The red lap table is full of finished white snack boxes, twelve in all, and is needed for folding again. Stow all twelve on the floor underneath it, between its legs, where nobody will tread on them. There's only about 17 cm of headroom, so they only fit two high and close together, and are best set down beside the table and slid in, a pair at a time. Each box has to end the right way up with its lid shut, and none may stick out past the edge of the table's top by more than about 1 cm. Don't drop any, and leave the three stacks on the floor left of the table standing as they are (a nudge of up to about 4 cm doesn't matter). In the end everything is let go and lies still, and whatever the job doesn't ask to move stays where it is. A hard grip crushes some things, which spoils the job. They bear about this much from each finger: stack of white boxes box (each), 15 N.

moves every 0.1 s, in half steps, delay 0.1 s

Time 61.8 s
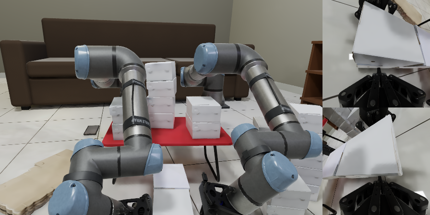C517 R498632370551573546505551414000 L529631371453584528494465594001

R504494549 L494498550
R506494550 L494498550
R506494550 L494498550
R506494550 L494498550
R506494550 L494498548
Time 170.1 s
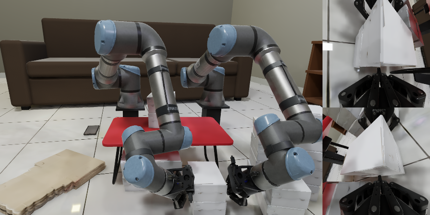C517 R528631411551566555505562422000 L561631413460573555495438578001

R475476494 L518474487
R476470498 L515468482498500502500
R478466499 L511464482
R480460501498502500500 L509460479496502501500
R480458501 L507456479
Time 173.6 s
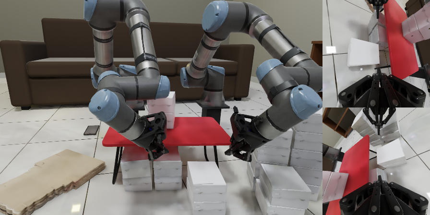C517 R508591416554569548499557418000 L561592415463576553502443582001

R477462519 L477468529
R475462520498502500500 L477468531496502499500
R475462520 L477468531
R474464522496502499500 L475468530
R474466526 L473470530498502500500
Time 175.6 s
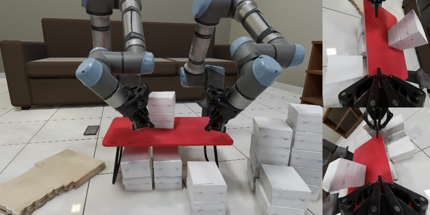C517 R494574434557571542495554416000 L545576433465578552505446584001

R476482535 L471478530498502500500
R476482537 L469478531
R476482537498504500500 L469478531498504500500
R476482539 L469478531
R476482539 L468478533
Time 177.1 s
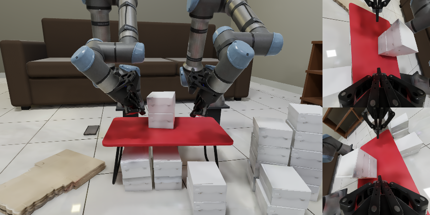C517 R485566450558572538492552415000 L533567447467579551508448585001

R486490522 L481488519
R487492520 L483488518498502500500
R487492520 L483488518
R487492520 L483488518
R487492520498502502500 L483488518
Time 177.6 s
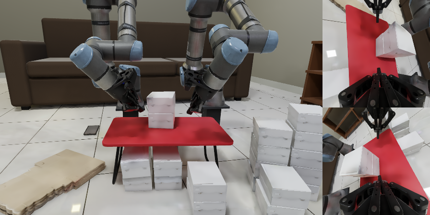C517 R483565454559572538492551415000 L530565450468580551508449585001

R487492518 L485490516
R487494516 L486490514
R490494515 L488492514
R490494513 L488492512
R492496513 L490494511
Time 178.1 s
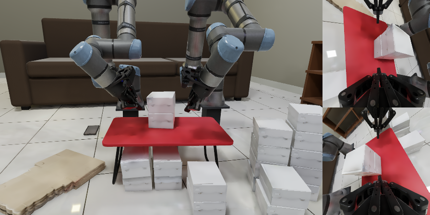C517 R481564457558572537491551414000 L528564452468580551509449586001

R492496511 L490494511
R492496511 L491494509
R493496509 L493494509498502500500
R493496507 L493494507
R493498507 L493496507
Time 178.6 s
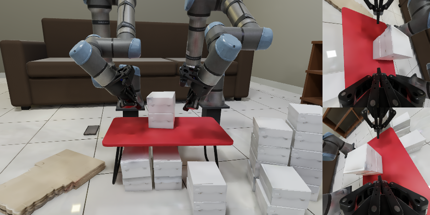C517 R480563458558572536491551414000 L527563453468580551509449586001

R495498507 L493496507
R495498507 L495496507
R495498507 L495496507
R495498507 L495496507
R495498507 L495496505
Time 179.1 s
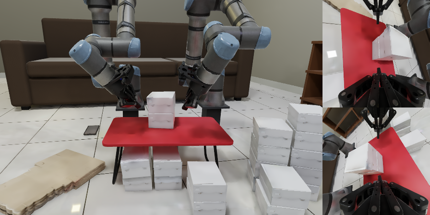C517 R480563460558572536491551414000 L526563454468580550509450586001

R495498505498502500500 L493496505
R495498505 L493496505
R493498505 L493496507
R495498503 L495496505
R496498501 L497498504
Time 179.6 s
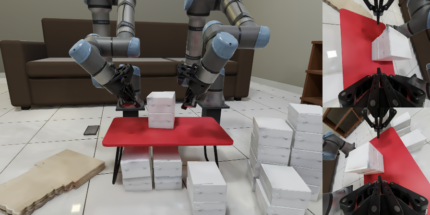C517 R479562461559573536490550414000 L525562455468580550509450586001

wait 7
R502506511 L498506510
R505514519 L499512520
R507520530 L499520530
R510524536 L501524535
R512526538 L500526538
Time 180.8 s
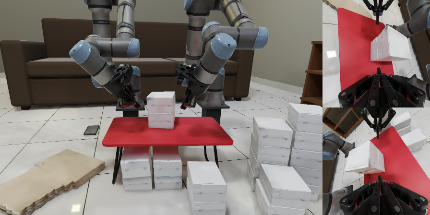C517 R479563463559573535490550414000 L525563457468580550509450586001

R512526540 L500528540
R512526540 L500528540
R510524536 L500526536
R510524536 L500524536
R510526536 L500524536
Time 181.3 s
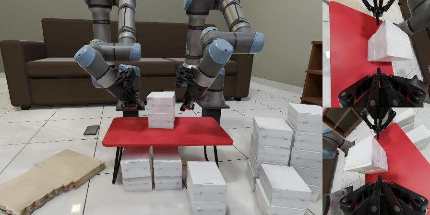C517 R480567468559573535490550414000 L525567463468580550509450586001

R512526538 L500526538
R512528540 L500526538
R512528540 L500528540
R512528540 L500528540
R512528540 L500528540
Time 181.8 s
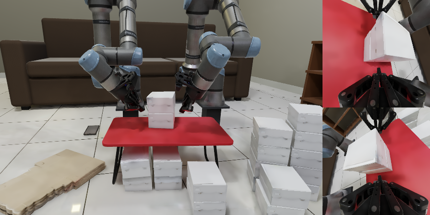C517 R482571474559573535490550414000 L525571469468580550509450586001

R510524538 L500526536
R510524536 L498524536
R513522534 L497522534
R513522532 L495522532
R512516524 L496516524
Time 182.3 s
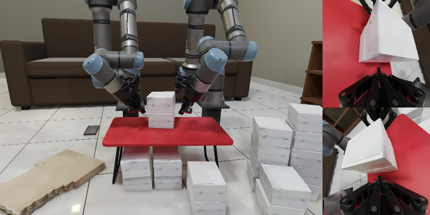C517 R483575479559573535490550414000 L525575475468580550509450586001

R515512519 L491514519
R520510513 L485510516
R517506509 L486508510
R519504505 L485504508
R520502503 L483504505
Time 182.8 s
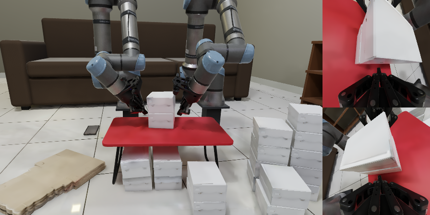C517 R486577482559573535490550414000 L523576478468580550509450586001

R518502501 L483502503
R518502499 L484502501
R516502499 L486502502
R514502500 L488502500
R510502500 L492502501
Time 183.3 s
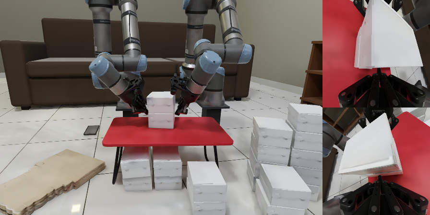C517 R488577482559573535490550414000 L521577479468580550509450586001

R506500501 L494502499
R504496501 L496496499
R504492501 L496492499
R504480501 L496480499
R504468501 L496470497
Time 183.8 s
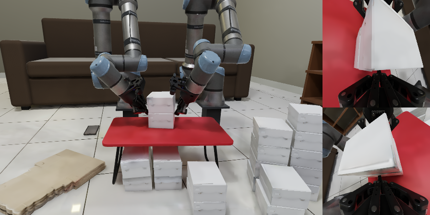C517 R489577482559573535490550414000 L520577479469580550509450586001

R504462499 L496464497
R504468499 L496470497
R504478499 L496478497
R504486499 L496488497
R504492499 L496492497
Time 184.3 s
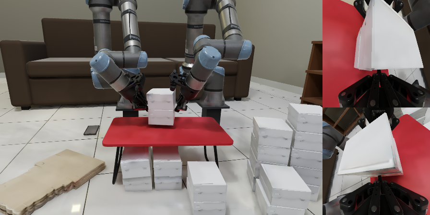C517 R489573482559573535490550414000 L520573479469580551509450586001

R504494499 L496496497
R505496497 L496498497
R505496497 L496498499
R505496497 L496498499
R505498497 L496498499
R504498499 L496498499
R504498499 L496500499
R504498499
R504498499
R504498499
R508496487 L500498488
R512496476500498498500 L506498477
R516496464 L509498467500498502500
R519496456 L513498459
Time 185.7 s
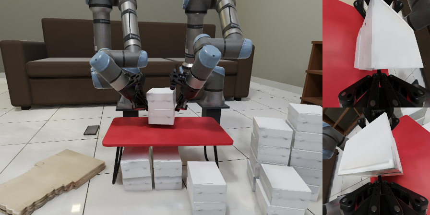C517 R489572481559573535490550414000 L520572478469581550509450586001

R521496455 L515498456
R522494453500496500500 L515498454
R522494453 L515498454
R521494457 L515498458
R519496456 L513498457500498500500
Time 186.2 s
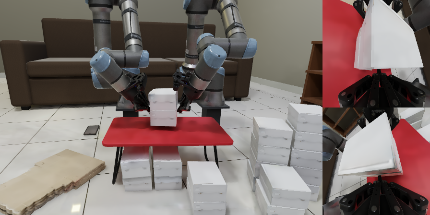C517 R491572475558573536491550414000 L523571472468580550509450586001

R521496457 L515498458
R521496455 L515498458500496500500
R522496453 L515498456
R522496453500498498500 L515498456
R522496453 L515498454
